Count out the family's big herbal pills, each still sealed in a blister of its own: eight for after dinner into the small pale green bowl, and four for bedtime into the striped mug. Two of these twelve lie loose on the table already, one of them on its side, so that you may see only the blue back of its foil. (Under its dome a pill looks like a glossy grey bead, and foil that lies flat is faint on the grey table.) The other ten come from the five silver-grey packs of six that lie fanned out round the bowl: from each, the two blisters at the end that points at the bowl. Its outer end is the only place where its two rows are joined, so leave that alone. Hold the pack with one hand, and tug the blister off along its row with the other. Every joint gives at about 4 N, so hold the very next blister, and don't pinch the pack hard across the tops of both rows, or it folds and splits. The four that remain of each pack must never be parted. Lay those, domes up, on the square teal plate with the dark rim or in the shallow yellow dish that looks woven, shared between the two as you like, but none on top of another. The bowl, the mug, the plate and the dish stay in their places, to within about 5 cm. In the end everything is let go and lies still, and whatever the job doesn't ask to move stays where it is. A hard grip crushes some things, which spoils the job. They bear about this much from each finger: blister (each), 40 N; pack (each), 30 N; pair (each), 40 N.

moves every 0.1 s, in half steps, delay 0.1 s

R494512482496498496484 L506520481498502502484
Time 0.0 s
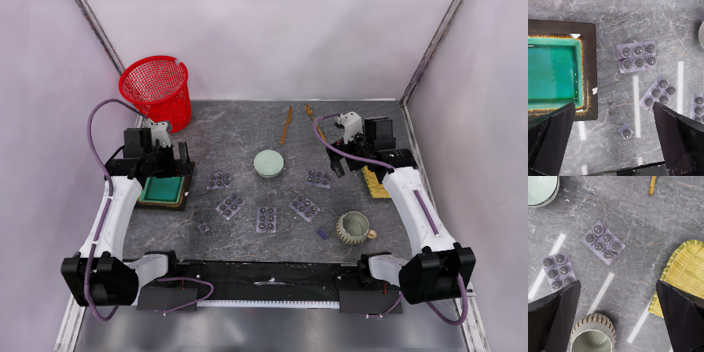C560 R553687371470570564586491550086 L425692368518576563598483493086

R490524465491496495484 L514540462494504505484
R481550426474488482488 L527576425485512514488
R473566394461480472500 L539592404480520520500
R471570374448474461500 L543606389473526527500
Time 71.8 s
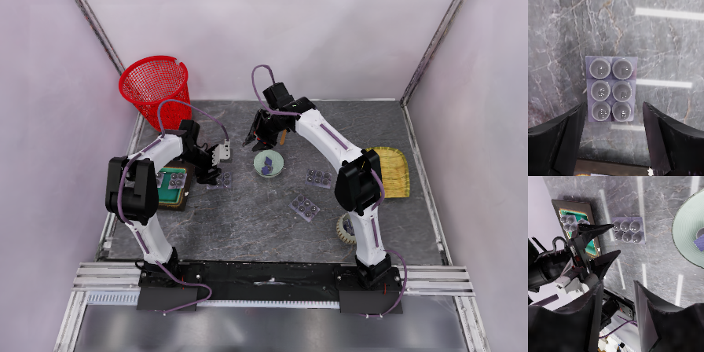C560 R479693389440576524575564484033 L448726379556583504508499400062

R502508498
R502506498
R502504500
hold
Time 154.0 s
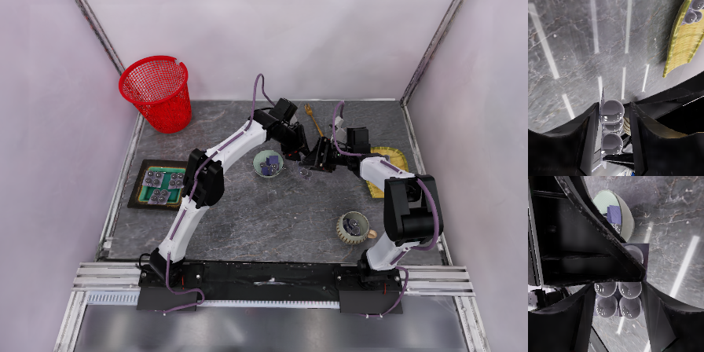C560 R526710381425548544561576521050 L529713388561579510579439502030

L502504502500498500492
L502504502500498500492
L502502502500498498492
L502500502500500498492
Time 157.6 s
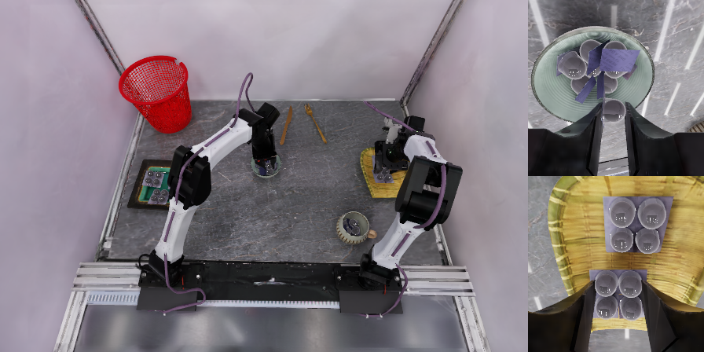C560 R597728383495593537600505500050 L496722386520597514598479503022

R527530473485504489500 L502504500
R524520478489504491500 L502504500
R515508486493502495500 L502504500
R508500495 L502504500
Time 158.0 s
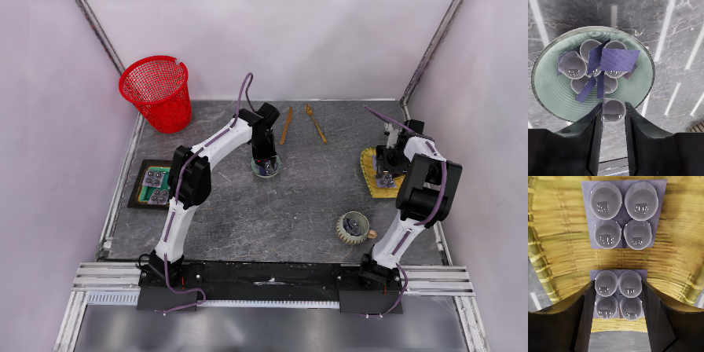C560 R600732380499595532600502498050 L496722386520597514598479503022

L502504500
L502504500
R496498500 L502504500
R496498500 L502504500
R496498500 L502504500
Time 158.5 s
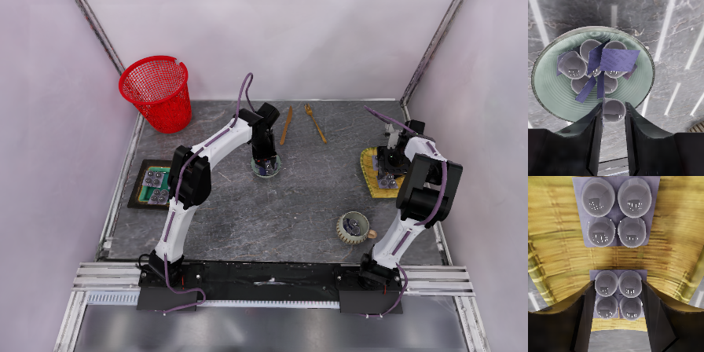C560 R601732379500595531600500498050 L496722386520597514598479503022

R496496502
R498496502
R498496504
R498496504
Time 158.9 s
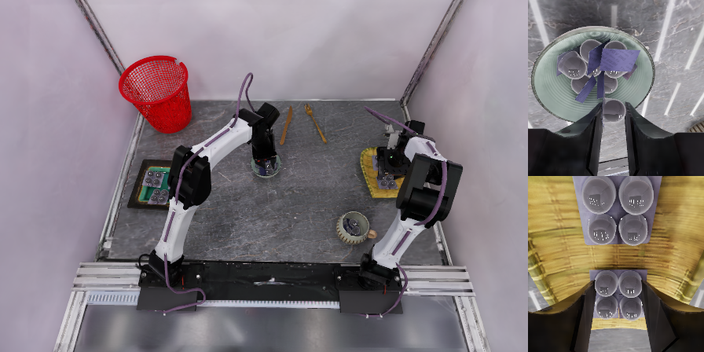C560 R601732379500595530600501498050 L496722386520597514598479503022

R501496506
R501496506
R501496506
R500498504
hold
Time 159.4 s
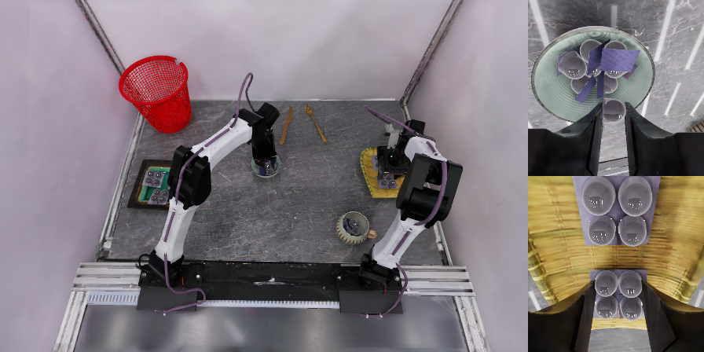C560 R601732379500595530600501498050 L496722386520597514598479503022

hold
hold
hold
hold
hold
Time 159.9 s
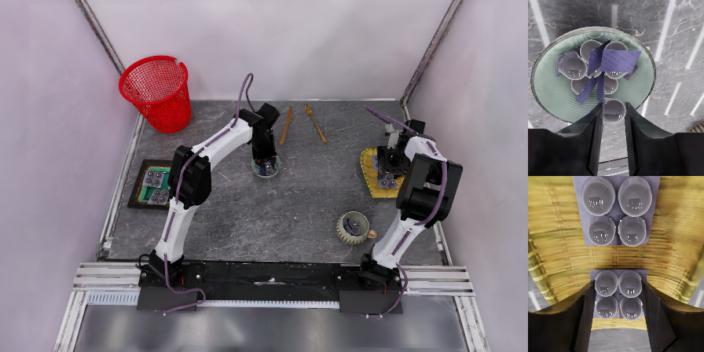C560 R601732379500595530600501498050 L496723386520597513598479504022

hold
hold
R500500500502500500514 L500498502500500500519
R500500500502500500513 L500498502500500500519
R500500500500500500510 L500498502500500500515
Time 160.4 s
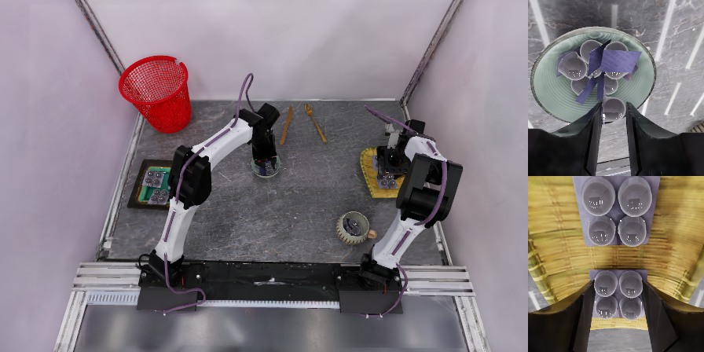C560 R601732379500595530600501498057 L496723386520597513598479504032

hold
L500496502
L502494502
L500496500
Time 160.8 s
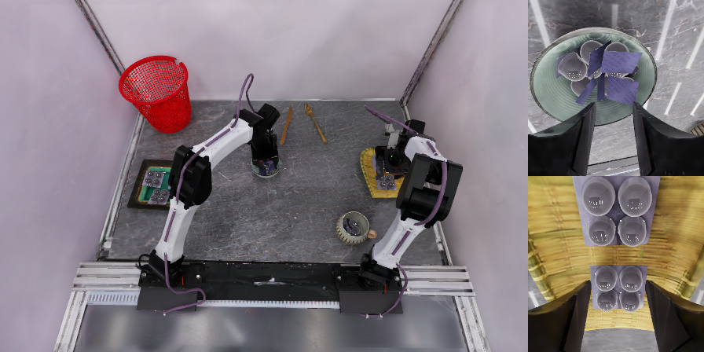C560 R601732379500595530600501498062 L496723386520597513598479504040

L500496500
hold
R500480500 L500476498
R500460500 L500452498
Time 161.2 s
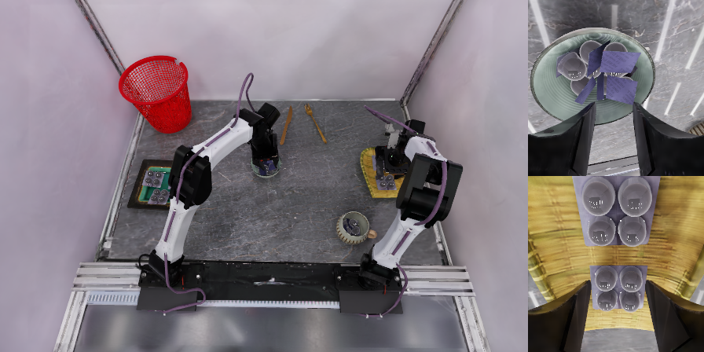C560 R601732379500595530600501498062 L496723386520597513598479504040

R498418496 L489418487
R495382488 L475400472
R487370469 L468416461
R481372452 L468418459
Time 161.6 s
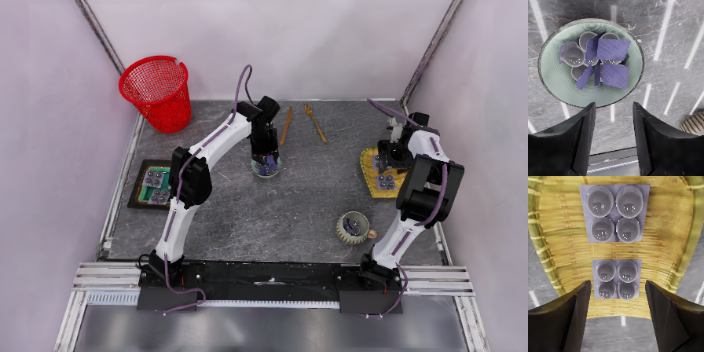C560 R602723381500595531600500498062 L495715386519597513598480504040

R478404444 L479426474
R479436446 L486438485506500495500
R484466461494500503500 L491456493506500495500
R489482473 L496466496506500495500
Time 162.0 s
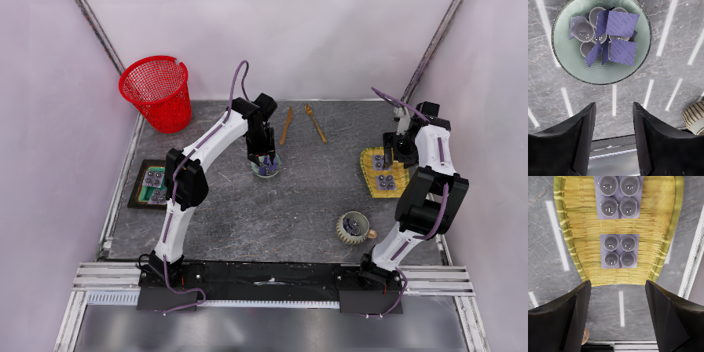C560 R600709376501595532600500498062 L493710382518598511598481504040

R492484483 L496466498506500495500
R495482488 L496466498506500495500
R495482488 L496468498506500495500
R495482490 L498472500506500495500
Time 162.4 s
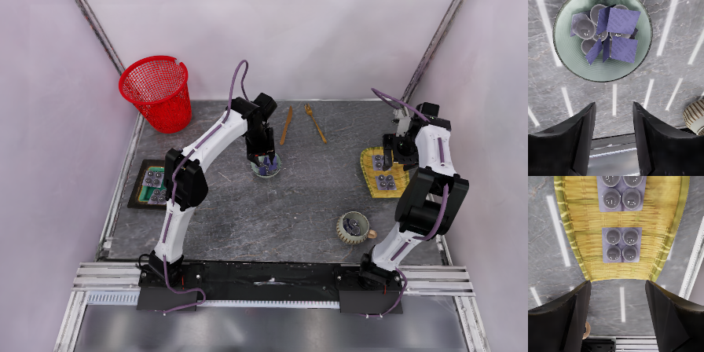C560 R600709375500595530600500498062 L492708382518598511598481504040

R495484492 L498482500
R497488494
R498496496 L500510500
L500514500
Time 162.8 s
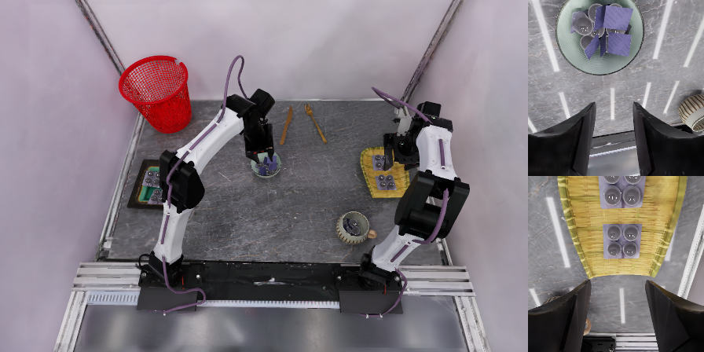C560 R599707374501595531600500498062 L492704382521597514598479504040

L502514500
L502514500
L502512500
L502512500
L502512500
L502512500
L500512500
L502512500
L502512500
L502510500
L500506500
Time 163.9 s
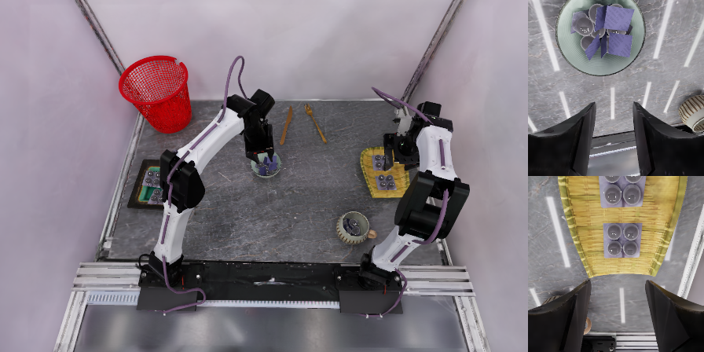C560 R599707373501595531600500498062 L492705382520597514598479504040

hold
hold
hold
hold
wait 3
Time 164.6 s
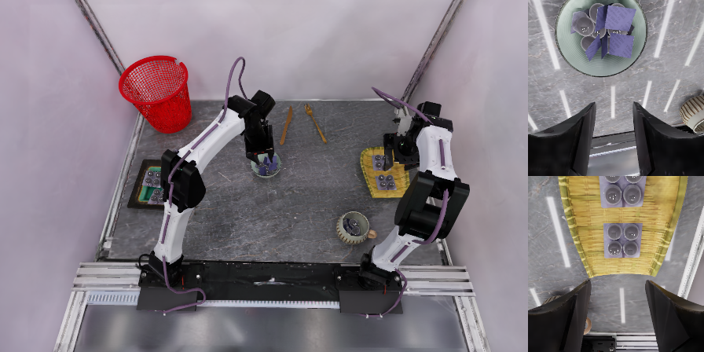C560 R599707373500595531600500498062 L492705382520597513598480504040

hold
hold
hold
hold
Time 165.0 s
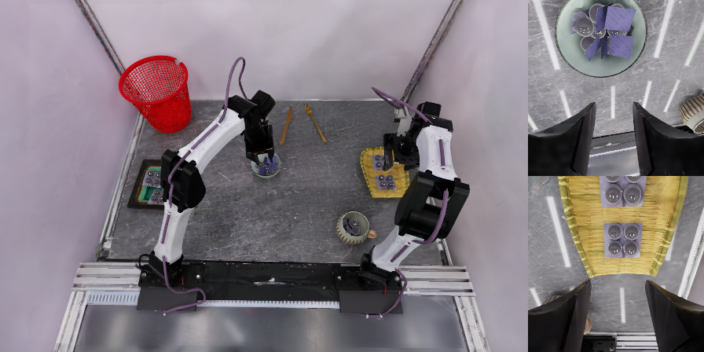C560 R599707373500595531600500498062 L492705382520597513598479504040

hold
hold
hold
hold
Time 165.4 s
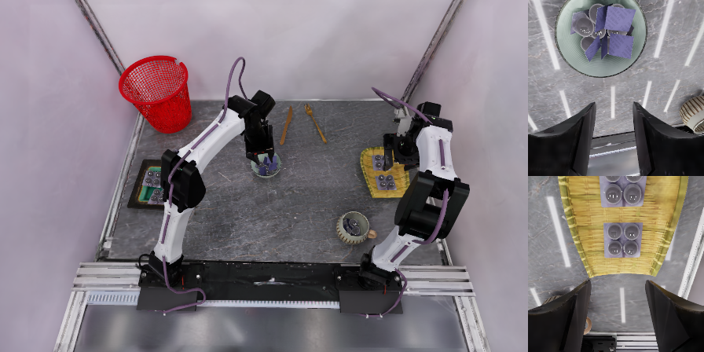C560 R599707373500595531600500498062 L492705382520597513598479504040

done
